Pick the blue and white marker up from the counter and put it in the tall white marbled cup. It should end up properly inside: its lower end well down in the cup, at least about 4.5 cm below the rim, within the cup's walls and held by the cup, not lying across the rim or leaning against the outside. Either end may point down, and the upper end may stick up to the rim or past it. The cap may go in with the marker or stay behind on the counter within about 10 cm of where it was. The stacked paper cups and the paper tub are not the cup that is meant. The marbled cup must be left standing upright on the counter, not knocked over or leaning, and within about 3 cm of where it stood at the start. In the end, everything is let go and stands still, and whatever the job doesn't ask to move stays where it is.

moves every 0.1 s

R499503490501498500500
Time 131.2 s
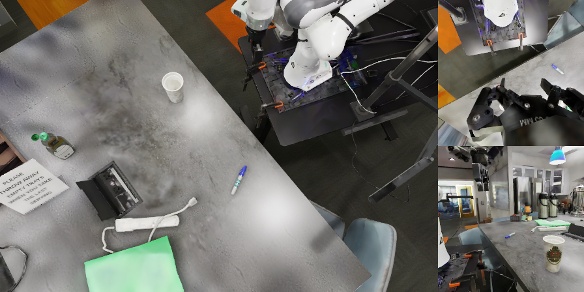C572 R535767423499600495515496401087e648703467

R498506480502496499500
R496509466503493499500
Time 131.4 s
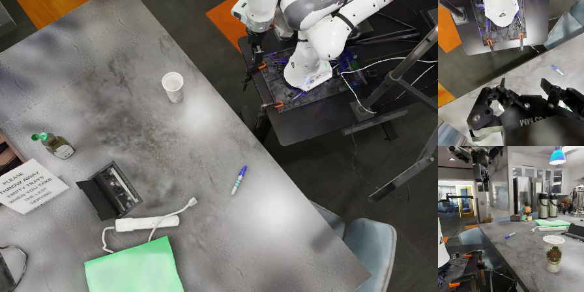C572 R535768421499600497517497402087e647702467

R494512455504491498500
R493511453504491498500
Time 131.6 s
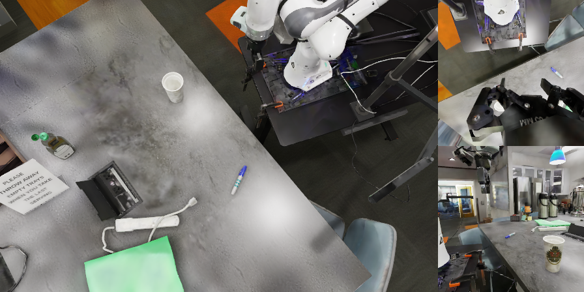C572 R534770416499600499522499403087e644699466

R491511451504491497500
R490510450504491496500
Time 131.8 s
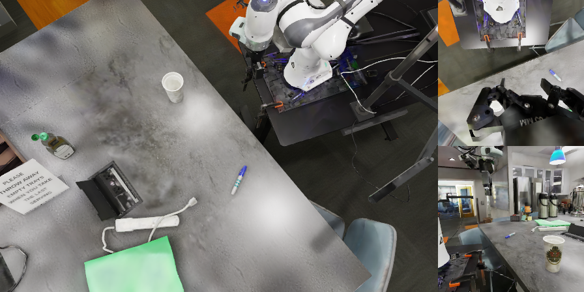C572 R534772410500600502527502404087e639696465

R490511448504491496500
R491507459503494496500
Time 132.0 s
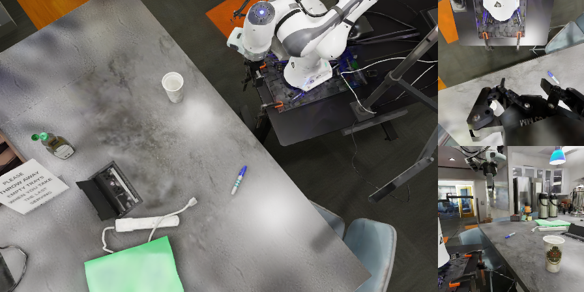C572 R533775404501600505532504405087e634692463

R491508458503494496500
R491508456503493496500
